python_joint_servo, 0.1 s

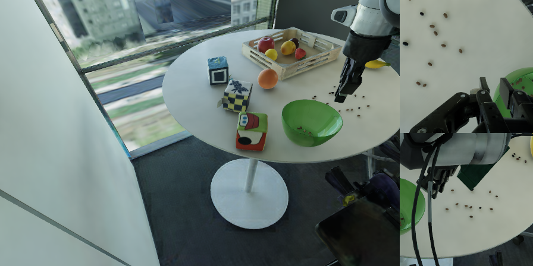R joints 7 2 -1 -150 0 151 -38, 427 48 109, -2 0 -100, -71 70 1, 22. Camera 115 517 471, 67 -15 -73, -32 -94 -10
arm.servo_j([0.123, 0.030, -0.013, -2.620, 0.007, 2.629, -0.666])
arm.gripper.move(0.022)

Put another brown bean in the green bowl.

arm.servo_j([0.079, 0.107, -0.038, -2.606, 0.021, 2.711, -0.881])
arm.gripper.move(0.023)
